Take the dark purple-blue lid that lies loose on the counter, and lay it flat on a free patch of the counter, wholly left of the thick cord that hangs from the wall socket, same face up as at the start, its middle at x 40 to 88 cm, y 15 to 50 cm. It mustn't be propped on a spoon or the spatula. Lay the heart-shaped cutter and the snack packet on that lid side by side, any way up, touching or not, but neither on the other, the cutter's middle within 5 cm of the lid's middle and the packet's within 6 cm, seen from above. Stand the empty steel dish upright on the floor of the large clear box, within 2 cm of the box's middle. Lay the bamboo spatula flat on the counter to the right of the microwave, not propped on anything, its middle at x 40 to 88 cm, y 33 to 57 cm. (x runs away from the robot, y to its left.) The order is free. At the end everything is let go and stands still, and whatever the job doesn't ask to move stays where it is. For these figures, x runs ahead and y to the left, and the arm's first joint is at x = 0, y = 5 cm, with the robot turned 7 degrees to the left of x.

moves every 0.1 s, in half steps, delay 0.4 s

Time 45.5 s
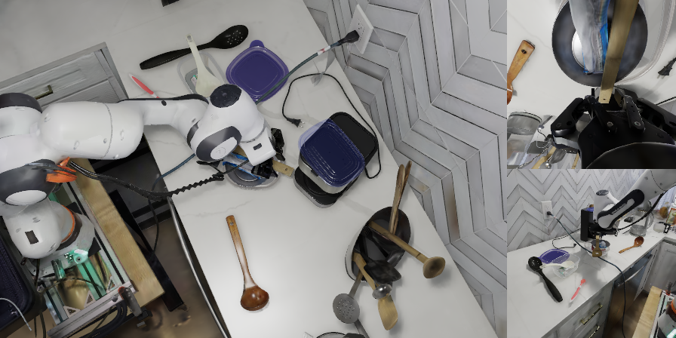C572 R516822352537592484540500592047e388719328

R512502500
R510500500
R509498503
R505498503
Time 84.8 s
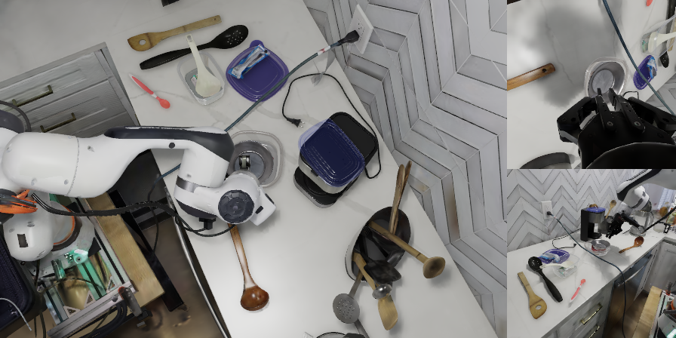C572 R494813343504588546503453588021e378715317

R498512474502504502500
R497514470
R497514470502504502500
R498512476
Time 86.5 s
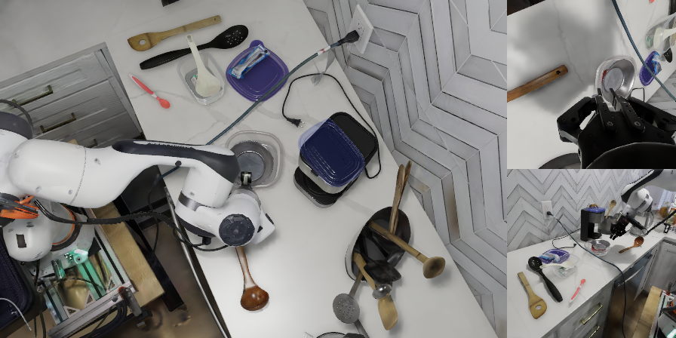C572 R494816335504587549508451587021e380715317

R501512508
R501524516
R501524516
R503530518
R507530519
R509528517
R509528517
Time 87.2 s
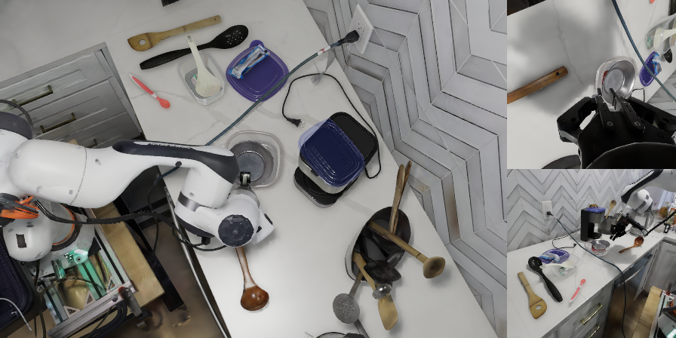C572 R493818336504587549508451587021e380715317

R508522515
R508520513
R508520513
R508520513
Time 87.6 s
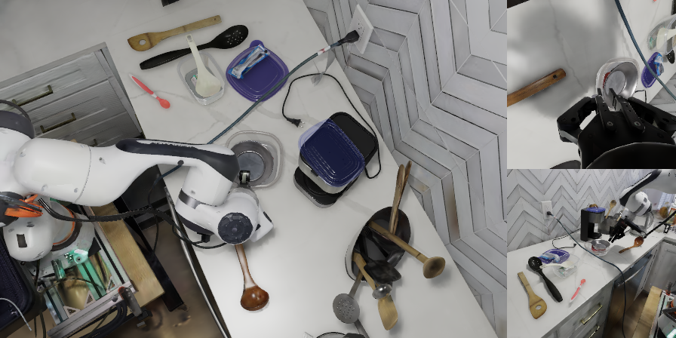C572 R493821338504587549508451587021e381716317

R508518511
R508514509
R507508507
R507506507
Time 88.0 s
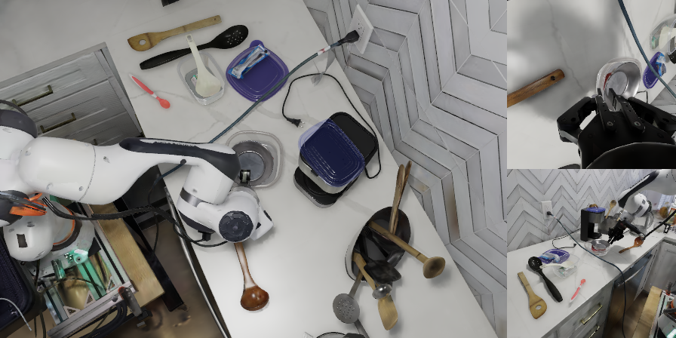C572 R493824339504587549508451587021e382716318

R507504507
R505504505
R505504503
hold
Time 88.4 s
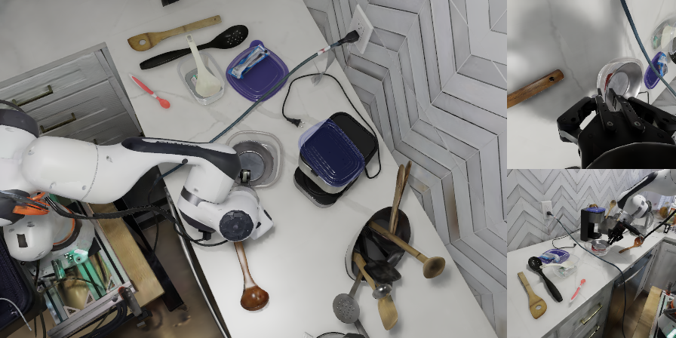C572 R493825339504587549508451587021e383716318

hold
R500498500500500500479
R500498500500500500479
R500498500500500500482
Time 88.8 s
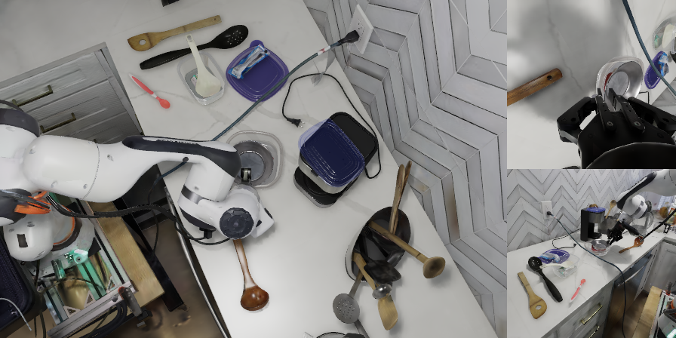C572 R494826340504587549508451587021e383716318

R500498500500500500492
R498500498498500500495
R498500498498500500495
R498500498498500500495
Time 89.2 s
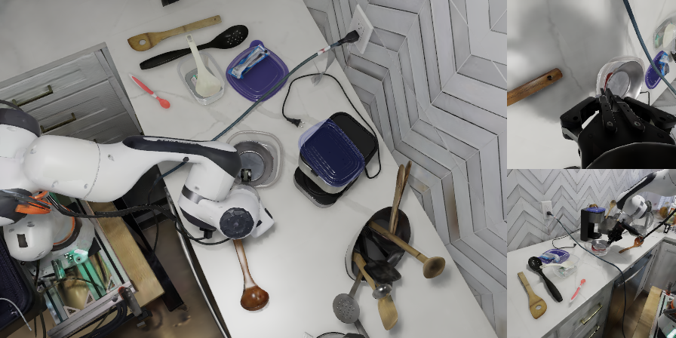C572 R494826340504587549508451587007e383716318

hold
hold
hold
hold
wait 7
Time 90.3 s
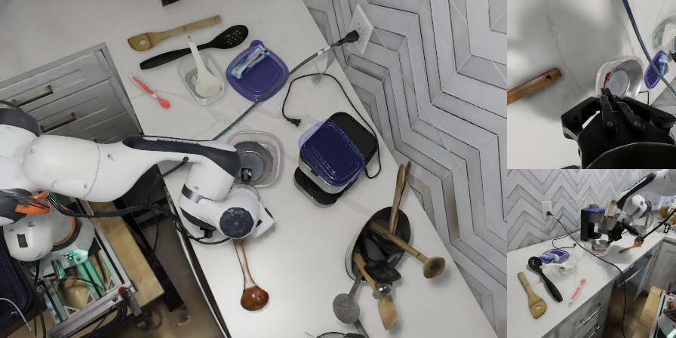C572 R494825340505587549507451587005e383716318

hold
hold
hold
hold
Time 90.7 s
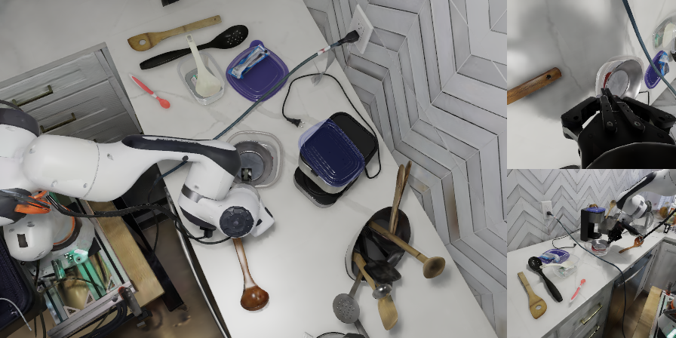C572 R494825340505587548508452587005e383716318

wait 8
R500482498
R500462498
R509432478502506500495
R520406460506514499495
R531410438508520501496
R540422425510522500500
R546440420510524500500
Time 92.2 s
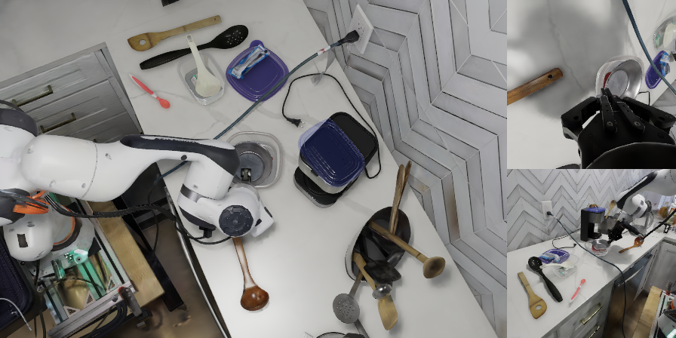C572 R494824340505588547508453588005e382716318

R540456445510518500500
R544472448510518500497
R550484447510518500497
R561494438512520500497
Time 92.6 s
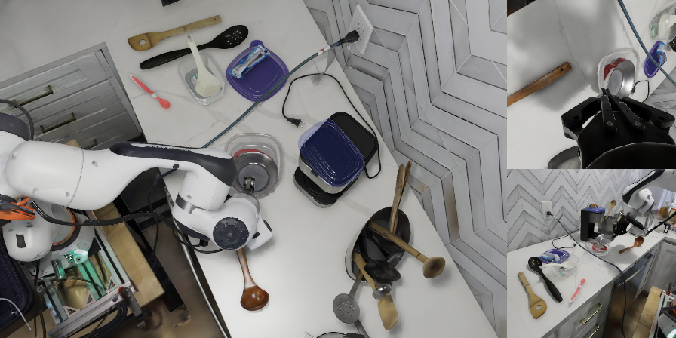C572 R497816329511588547516452586003e379715316

R557494450512518500497
R559508452512518498497
R562522456512518496497
R565534449513520494497
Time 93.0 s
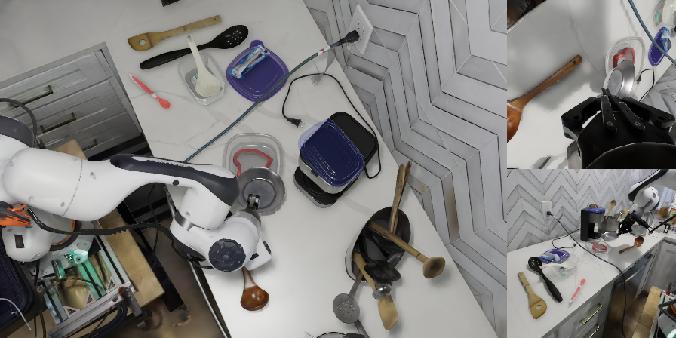C572 R499814318515587546524451584003e380715314

R560524460511516494497
R554534473509514492497
R551536488509514492497
R546538497509514491497
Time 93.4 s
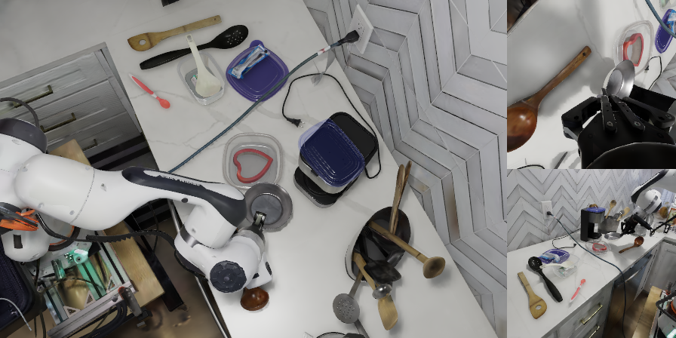C572 R503818309519586547533450580003e384717314

R538530500507510493497
R531526505507506493497
R530518509507504491497
R528514512507502491497
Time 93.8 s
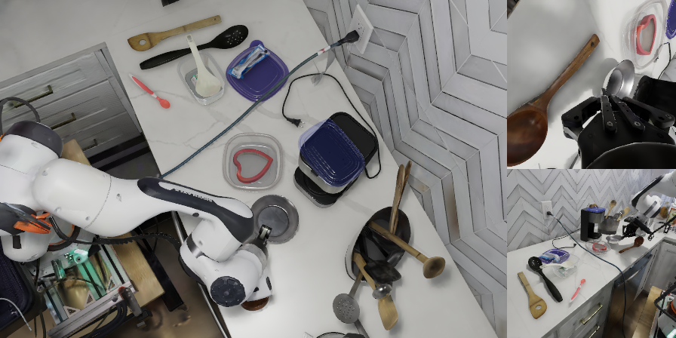C572 R506826304523585546540448575003e390719314

R529510514507502491497
R527508514507500491497
R527506514505500491497
R526510512505500493497
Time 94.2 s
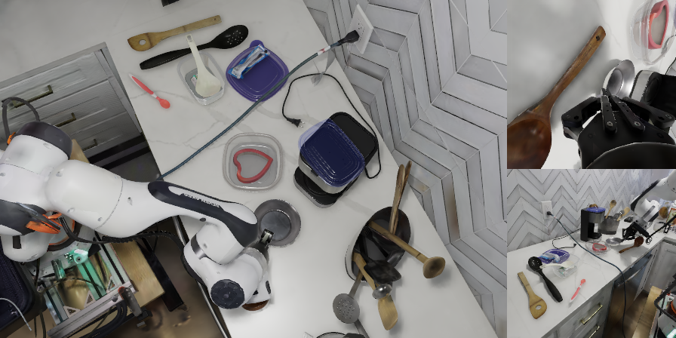C572 R507832303525585546543448573003e394720314

R524516512503500493497
R524516512503498493497
R524514510503498493497
R522512511503498495497
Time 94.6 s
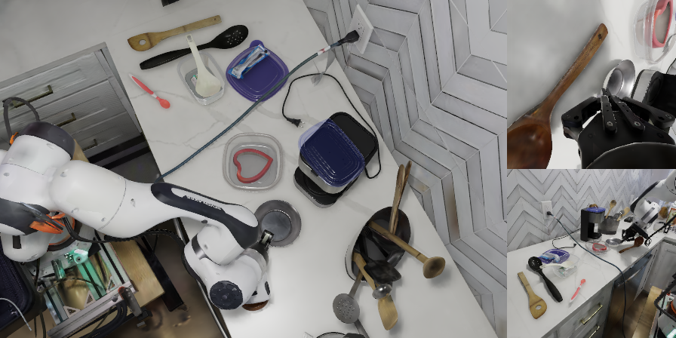C572 R508834303526585547544447573003e395721314

R522512511
R522512511
R522512511
R522510509
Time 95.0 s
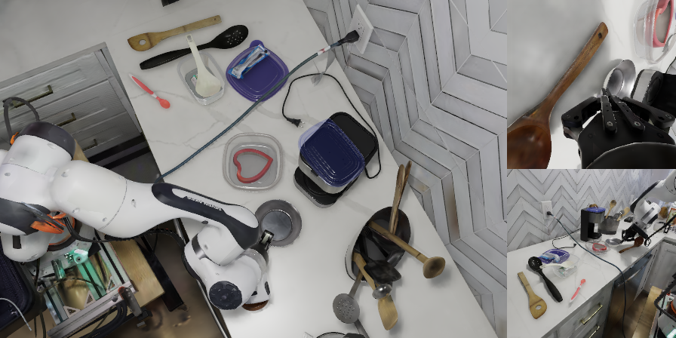C572 R508834303527584547543446572003e395721314

R519508505
R516506501
R514506502
R514506502
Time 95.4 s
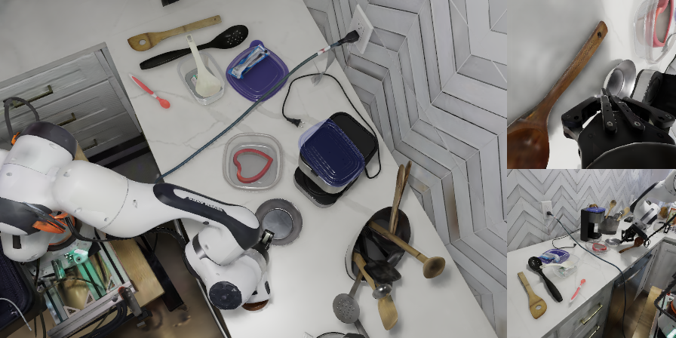C572 R509835304528583548543445572003e395721315

R514506502500500498523
R514504502500500498523
R514504502500500498521
R514494502502500498512
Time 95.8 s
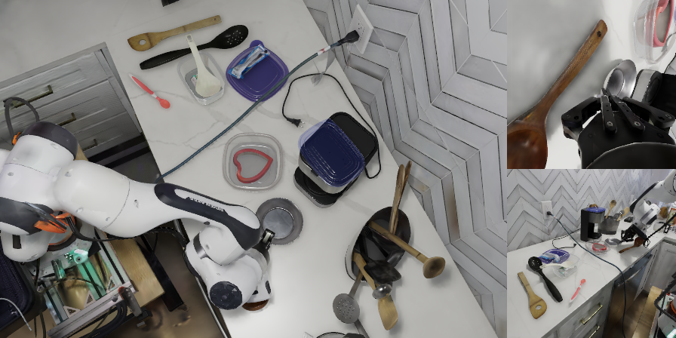C572 R509835304528583548542445572003e396721315

R514484500
R508486499
R504488499
R500492500
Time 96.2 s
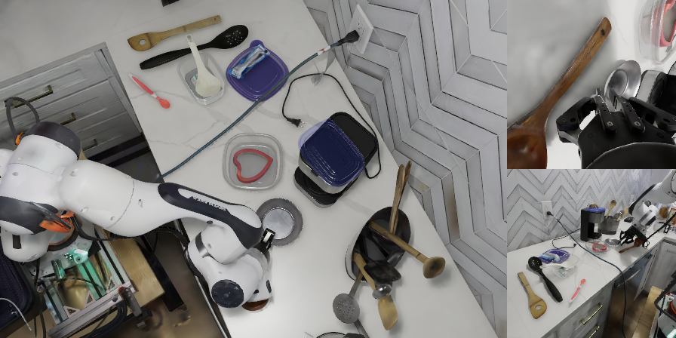C572 R509838305527584547542446572025e397722315

R496494501
R494496501
R494496503
R494496503
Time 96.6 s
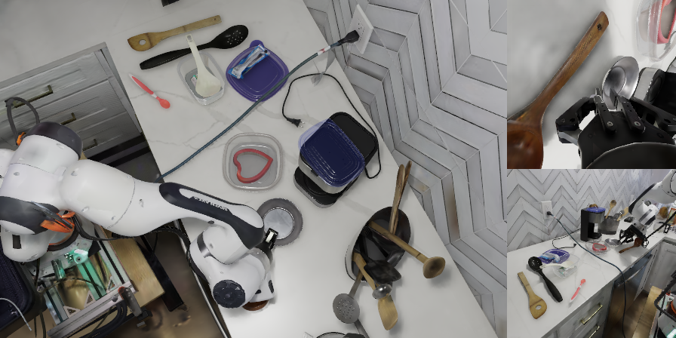C572 R511837304529583547542445572026e398722315

R489476492
R483456481
R469430495492486499500
R452412514482474501500
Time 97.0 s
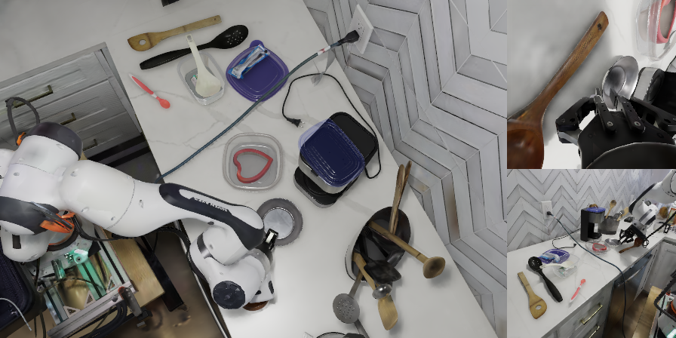C572 R511836304529583548542445572026e398722315

R447418547476466502500
R447430571474466504500
R453456570478474504500
R452476579477474506500
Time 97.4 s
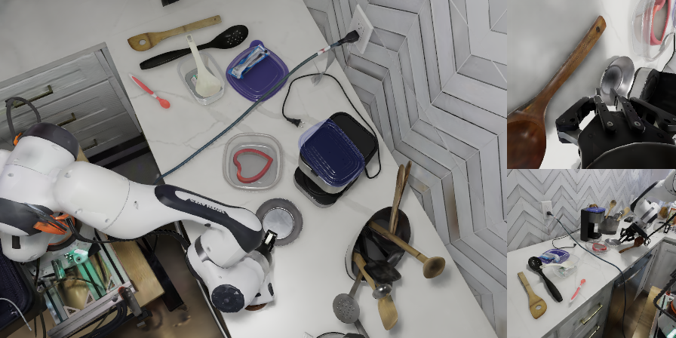C572 R510832303527583548539445574026e395721314

R452488579474472504500
R458494568476476504500
R461496573476476504500
R464496577476474502500
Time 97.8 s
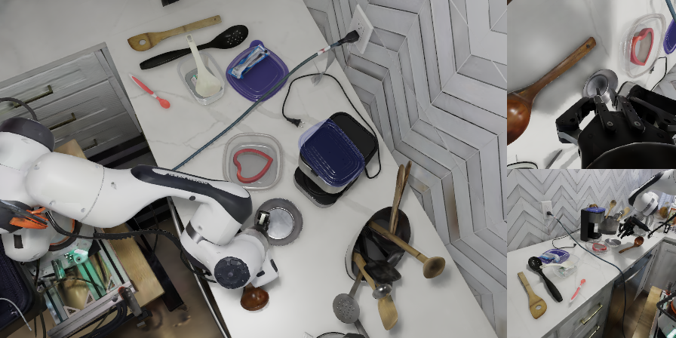C572 R506821312520588543524453585026e386717315

R466498566478478502500
R467500572476476500500
R468502576474474500500
R470502566476478500500
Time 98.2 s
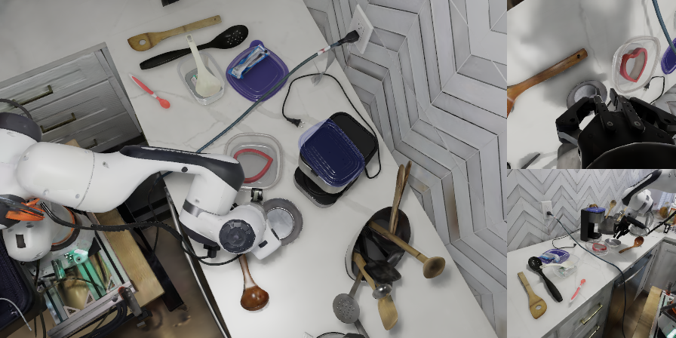C572 R502819323512592537511462592026e383716317

R471504572476476500500
R472504575475474498500
R476502565477478498500
R477502571475476498500
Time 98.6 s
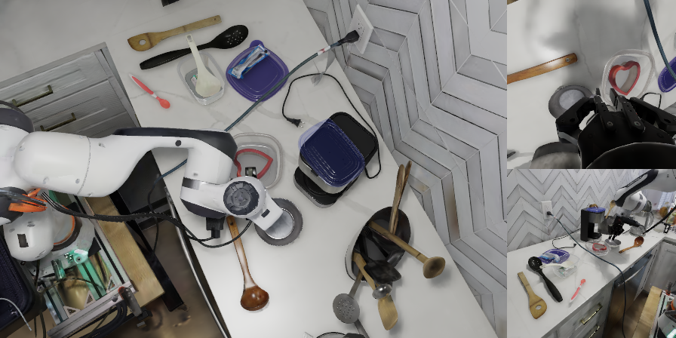C572 R498819335506596529497472596026e381716319

R479502570475474498500
R482500566477476498500
R486500561480480499500
R492500550482484499500
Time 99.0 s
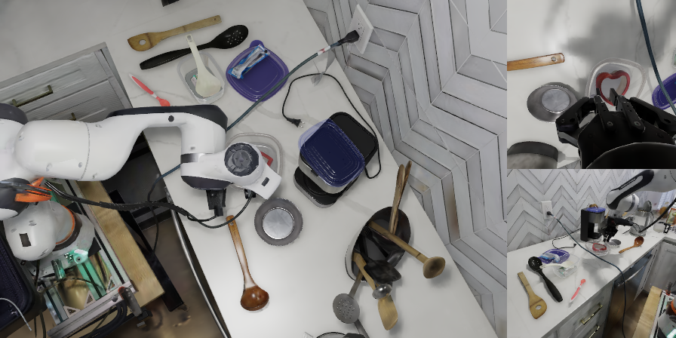C572 R495820347502598520483481597026e381716321

R496500539482486499500
R499502533484488499500
R502504528486490500500
R505504519488496500500
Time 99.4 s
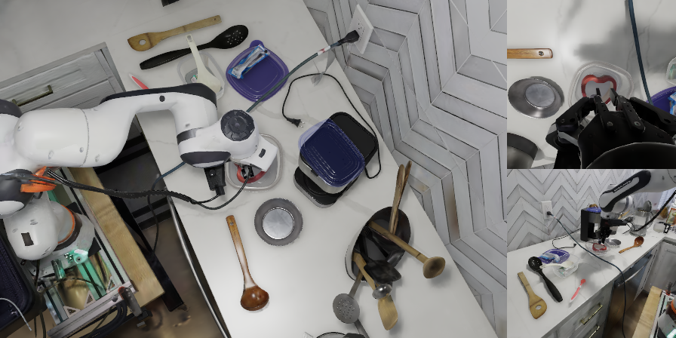C572 R491821357500599512470489595026e380716323

R505504515490496500500
R505502515489498498500
R503502518489496498500
R501502520488496498500
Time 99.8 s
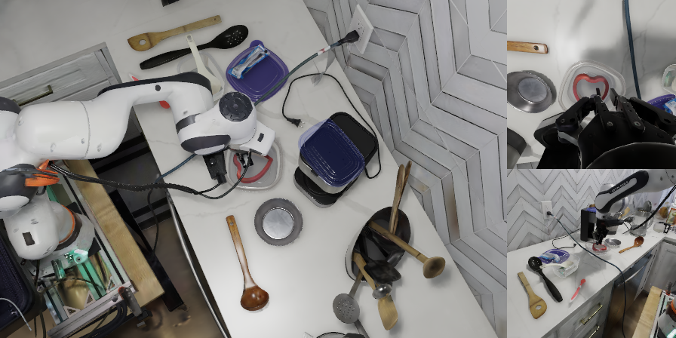C572 R490821362500600507463494593026e381716325

R503502520488496498500
R505502515490498500500
R506502509492500499500
R507502505494502499500
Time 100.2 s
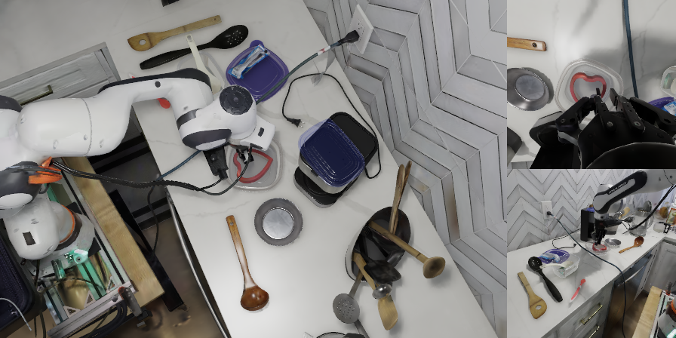C572 R490821364499600505460496592026e382716326

R509500503493502497500
R507500503493502497500
R507500503493502497500
R505500503
